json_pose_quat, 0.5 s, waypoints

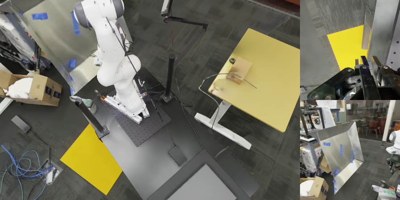R 199 -3 84, 1 7 -100, -100 -6 -2, 13. Camera -615 259 1280, 37 -28 -89, -63 -78 -1
{"arm": {"position": [0.199, -0.003, 0.084], "rotation": [0.031, -0.727, 0.685, 0.020], "gripper": 0.013}}

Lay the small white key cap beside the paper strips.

{"arm": {"position": [0.185, -0.128, 0.095], "rotation": [0.042, -0.457, 0.888, 0.016], "gripper": 0.011}}
